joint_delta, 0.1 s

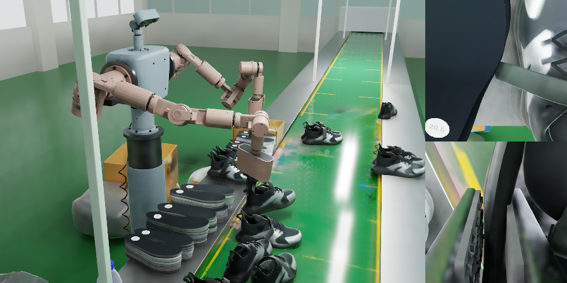R joints -20 98 69 -16 26 91 -53, 548 -149 104, -12 12 -99, 91 -39 -16, 8. L joints -136 -73 136 -106 -53 123 -61, 429 337 180, -5 0 -100, 0 -100 0, 81. Camera 948 -1676 890, -32 88 -34, 94 34 0

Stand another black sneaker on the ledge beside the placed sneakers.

R486532487472514489659492 L500500500500500500500501
